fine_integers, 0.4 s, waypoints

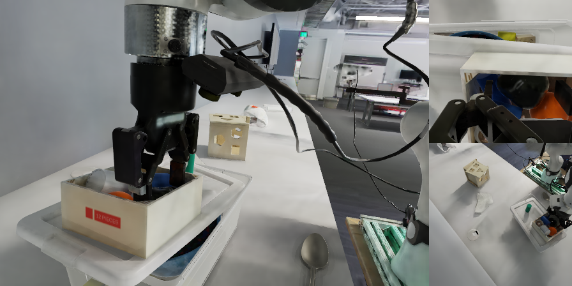R 495 319 169, 0 0 -100, 14 99 0, 73. Camera 354 611 341, 24 -93 -29, -96 -27 7
49526,31918,16947,2236,31311,-2,7317

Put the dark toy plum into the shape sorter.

49751,32077,15524,2228,31344,27,7343
